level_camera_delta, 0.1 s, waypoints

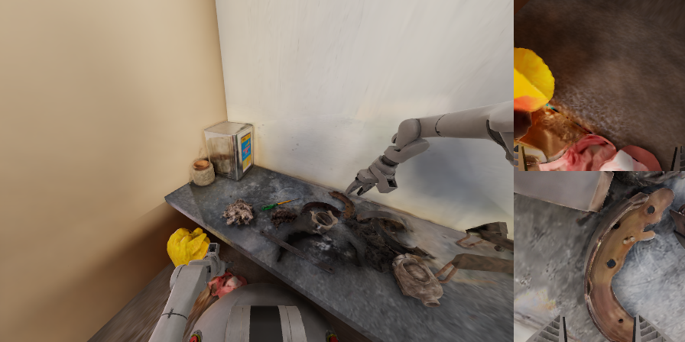R 508 509 583, -8 95 31, -100 -7 -2, 55. L -192 842 392, 2 87 50, 100 -2 -1, 119. Base. Camera 605, 0 54 84, 100 0 0

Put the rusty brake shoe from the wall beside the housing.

R503554499496500500501 L500499500 B500500500
